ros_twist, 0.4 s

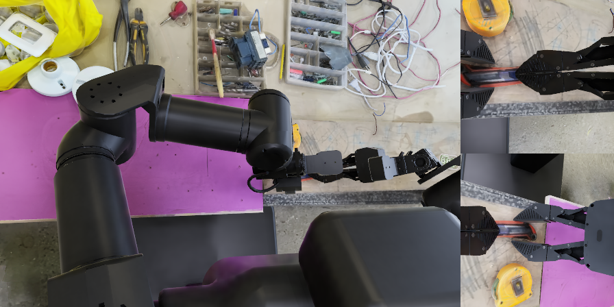R 205 -224 56, -6 58 -81, 99 11 1, 0. L 200 -161 40, 1 -42 -91, -100 -1 -1, 36. Camera 149 199 853, 13 -24 -96, -4 -97 24

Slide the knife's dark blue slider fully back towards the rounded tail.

right_twist: {linear: {x: -0.001, y: 0.025, z: 0.005}, angular: {x: 0.00, y: 0.00, z: 0.00}}
right_gripper: {position: 0.000}
left_twist: {linear: {x: 0.000, y: 0.000, z: 0.000}, angular: {x: 0.00, y: 0.00, z: 0.00}}
left_gripper: {position: 0.000}
